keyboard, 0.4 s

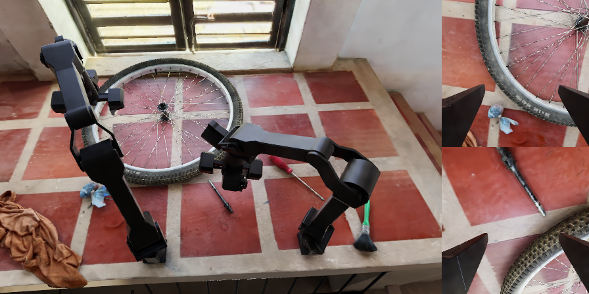R 19 717 409, -14 97 18, -99 -16 7, 86. L -383 579 541, -12 98 18, 98 9 18, 86. Camera 804, 0 81 58, 100 0 0

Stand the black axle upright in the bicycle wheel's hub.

R> a8 f21 s34 k1 q21 l6
